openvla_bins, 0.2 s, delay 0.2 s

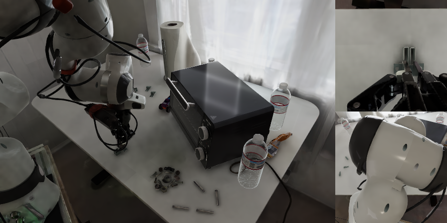R -175 125 865, -8 88 47, -74 -37 56, 11. Camera 647, -9 -78 -62

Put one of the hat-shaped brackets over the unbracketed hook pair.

128 130 129 128 128 128 1
